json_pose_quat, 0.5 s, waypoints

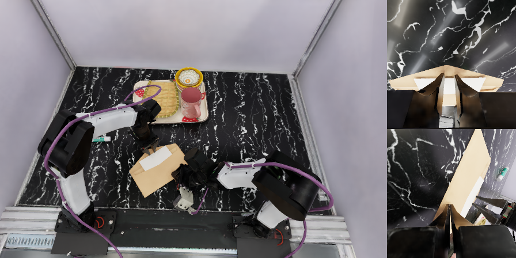R 174 13 19, -2 72 -69, 14 69 71, 0. L 280 117 16, 6 3 -100, 62 -79 2, 18. Camera -128 -50 870, 52 -1 -86, 3 -100 2
{"right": {"position": [0.174, 0.013, 0.019], "rotation": [0.037, -0.059, -0.917, -0.392], "gripper": 0.000}, "left": {"position": [0.280, 0.117, 0.016], "rotation": [0.003, -0.944, -0.328, -0.035], "gripper": 0.018}}

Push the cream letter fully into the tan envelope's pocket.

{"left": {"position": [0.244, 0.095, 0.016], "rotation": [0.008, -0.945, -0.328, -0.020], "gripper": 0.026}}
